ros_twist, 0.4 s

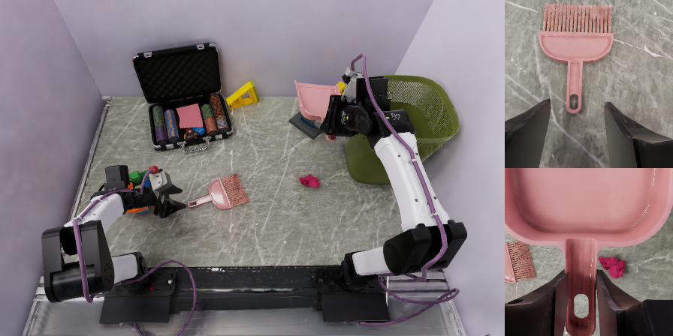R 358 -225 289, 71 26 -66, 12 -96 -24, 26. L 236 202 93, 34 -88 -34, -93 -37 1, 52. Camera -180 9 947, 52 -3 -85, -2 -100 3

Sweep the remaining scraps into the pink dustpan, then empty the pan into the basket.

right_twist: {linear: {x: -0.021, y: 0.067, z: -0.098}, angular: {x: -0.08, y: 0.22, z: 0.17}}
right_gripper: {position: 0.000}
left_twist: {linear: {x: 0.000, y: 0.000, z: 0.000}, angular: {x: 0.00, y: 0.00, z: 0.00}}
left_gripper: {position: 0.053}
